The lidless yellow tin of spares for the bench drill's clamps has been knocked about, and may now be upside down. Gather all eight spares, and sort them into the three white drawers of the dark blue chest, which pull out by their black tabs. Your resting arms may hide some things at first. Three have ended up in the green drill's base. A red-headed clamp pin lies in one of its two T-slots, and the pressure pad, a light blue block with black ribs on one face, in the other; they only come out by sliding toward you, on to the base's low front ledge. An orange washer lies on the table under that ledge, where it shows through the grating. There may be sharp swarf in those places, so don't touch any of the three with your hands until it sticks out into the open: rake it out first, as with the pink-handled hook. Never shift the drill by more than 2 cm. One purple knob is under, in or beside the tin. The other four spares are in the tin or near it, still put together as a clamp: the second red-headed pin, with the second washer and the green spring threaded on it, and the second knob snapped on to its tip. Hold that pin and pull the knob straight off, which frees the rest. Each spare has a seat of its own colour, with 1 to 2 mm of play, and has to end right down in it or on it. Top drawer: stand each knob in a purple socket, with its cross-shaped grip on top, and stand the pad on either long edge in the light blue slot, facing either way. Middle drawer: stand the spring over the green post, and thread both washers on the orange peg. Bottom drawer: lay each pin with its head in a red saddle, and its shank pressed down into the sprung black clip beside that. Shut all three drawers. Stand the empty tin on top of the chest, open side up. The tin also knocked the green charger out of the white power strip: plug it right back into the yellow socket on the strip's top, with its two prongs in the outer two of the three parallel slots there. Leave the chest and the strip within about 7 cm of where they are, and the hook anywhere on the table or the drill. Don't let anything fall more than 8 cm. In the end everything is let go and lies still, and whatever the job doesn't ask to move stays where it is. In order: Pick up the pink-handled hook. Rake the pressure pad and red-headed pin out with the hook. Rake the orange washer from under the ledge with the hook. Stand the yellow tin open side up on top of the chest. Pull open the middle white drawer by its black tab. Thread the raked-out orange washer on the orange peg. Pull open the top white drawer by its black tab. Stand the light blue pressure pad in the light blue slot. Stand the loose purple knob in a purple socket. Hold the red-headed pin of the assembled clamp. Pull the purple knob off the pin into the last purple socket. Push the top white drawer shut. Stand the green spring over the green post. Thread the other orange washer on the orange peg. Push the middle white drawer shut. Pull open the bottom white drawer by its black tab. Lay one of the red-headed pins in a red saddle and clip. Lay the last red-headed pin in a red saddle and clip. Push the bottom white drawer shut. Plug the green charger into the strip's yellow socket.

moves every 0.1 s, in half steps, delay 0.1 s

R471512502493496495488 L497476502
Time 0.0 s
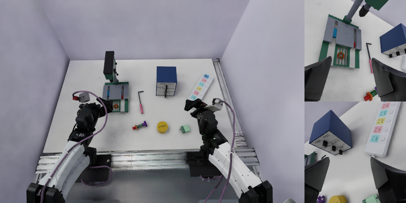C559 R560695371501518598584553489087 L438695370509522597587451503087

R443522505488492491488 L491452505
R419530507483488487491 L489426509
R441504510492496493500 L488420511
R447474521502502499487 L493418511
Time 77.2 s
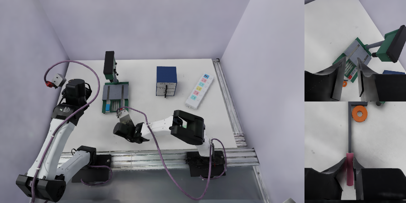C559 R465731344460570559583500555014 L417667372458544580563450560025

R497498502
R497498502
R497498502
R498482504503500501490
R499468505507500501490
R534438504506504499490
R572414501504508495490
R601400507502512496490
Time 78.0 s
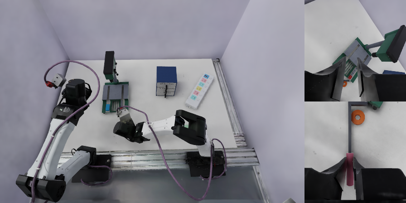C559 R467724345460568562584500554014 L417667372458544580563450560025

R612400519502518499490
R594446548502522499490
R577492574500528496490
R559526584499528494490
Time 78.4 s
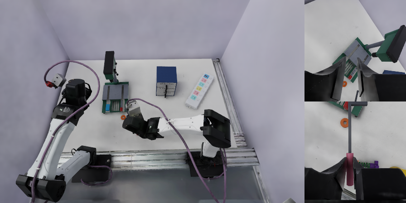C559 R479707349460563567588505548014 L417667372458544580563450560025

R531556579496524493490
R503570570497518495490
R478582570497514499490
R476570555497510499490
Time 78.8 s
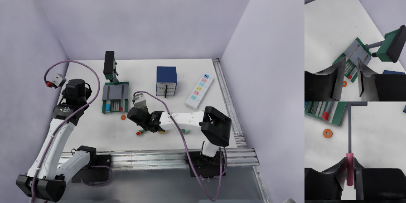C559 R483714359470565570593502538014 L417667372458544580563450560025

R472560548498508501490
R468544541499506503490
R464546539
R467544539499506503490
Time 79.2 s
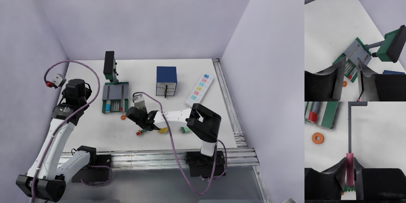C559 R482722363473566570594501535014 L417667372458544580563450560025

R471536537
R472522532
R476520527499504503490
R481520523
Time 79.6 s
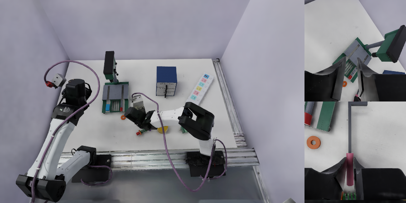C559 R480727366474566571594501534014 L417667372458544580563450560025

R484524521
R488528519
R489530518497502499490
R490530519
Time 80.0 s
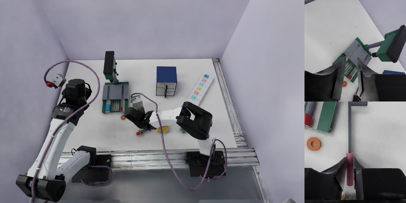C559 R479728366474566571594501534014 L417667372458544580563450560025

R494528517
R493522516
R493518516
R492518514
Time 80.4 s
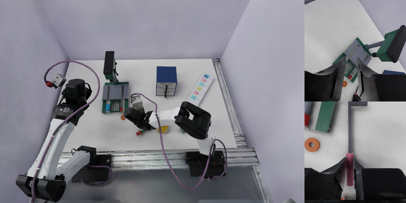C559 R480729366475566571594501533014 L417667372458544580563450560025

R492518514
R492518514
R494516513
R492506509
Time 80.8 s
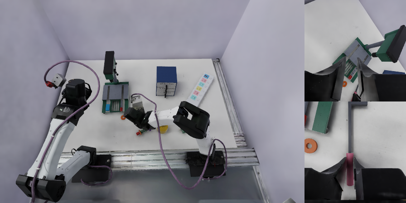C559 R479732368476566571595500532014 L417667372458544580563450560025

R492502502
R495502499
R495502496
R497502495
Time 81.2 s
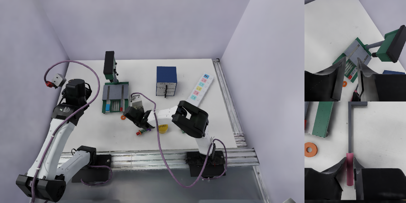C559 R479732369476566571595500532014 L417667372458544580563450560025

R498502497
hold
hold
R501502497500500500514
R501500497500500500513
